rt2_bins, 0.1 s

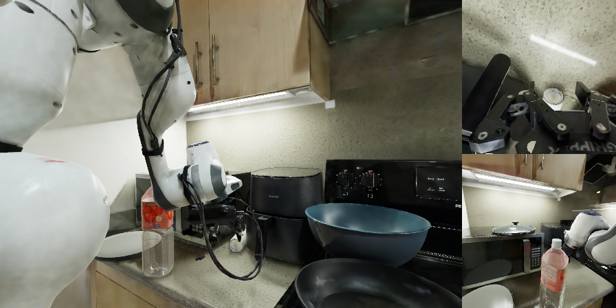R 596 93 36, 43 -3 -90, -25 96 -15, 64. Camera -39 -291 316, 86 51 0, 51 -86 -1

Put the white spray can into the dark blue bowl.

0 134 131 124 128 121 127 68
